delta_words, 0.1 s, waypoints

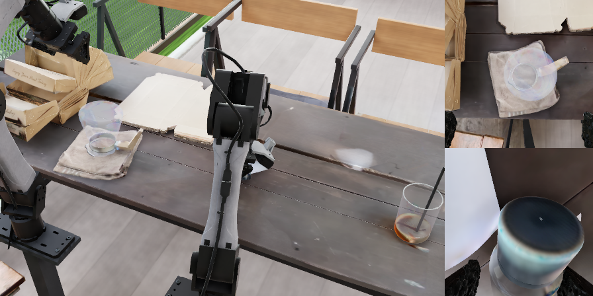R 14 855 981, -31 94 -11, 25 -4 -97, 59. L -351 564 1066, 20 88 43, 90 1 -43, 94. Camera 877, 0 62 79, 100 0 0

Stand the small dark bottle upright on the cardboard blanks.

R left 7 up 1 away 5 tipaway 1 tipleft 3 open 1 L near 1 tipaway 0
